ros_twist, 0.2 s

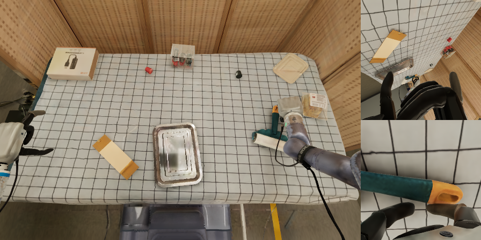R 504 -440 22, 1 -18 -98, 100 -3 1, 15, tips -1 98 110, -15 114 138, -25 79 102, -36 78 79, -53 79 71. L 319 424 199, 47 -66 -58, 86 19 48, 101, tips 44 65 135, 55 155 135, 54 77 86, 61 79 67, 72 81 52. Camera 153 11 732, 40 0 -92, 4 -100 2

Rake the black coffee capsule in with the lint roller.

right_twist: {linear: {x: 0.035, y: 0.171, z: 0.002}, angular: {x: -0.14, y: 0.03, z: -0.01}}
right_gripper: {position: 0.012}
right_thumb: {thumb_x: 0.000, thumb_y: 0.000, thumb_z: 0.000}
right_index: {index_x: 0.000, index_y: 0.000, index_z: 0.000}
right_middle: {middle_x: 0.000, middle_y: 0.000, middle_z: 0.000}
right_ring: {ring_x: 0.000, ring_y: 0.000, ring_z: 0.000}
right_little: {little_x: 0.000, little_y: 0.000, little_z: 0.000}
left_twist: {linear: {x: 0.000, y: 0.000, z: 0.000}, angular: {x: 0.00, y: 0.00, z: 0.00}}
left_gripper: {position: 0.101}
left_thumb: {thumb_x: 0.000, thumb_y: 0.000, thumb_z: 0.000}
left_index: {index_x: 0.000, index_y: 0.000, index_z: 0.000}
left_middle: {middle_x: 0.000, middle_y: 0.000, middle_z: 0.000}
left_ring: {ring_x: 0.000, ring_y: 0.000, ring_z: 0.000}
left_little: {little_x: 0.000, little_y: 0.000, little_z: 0.000}
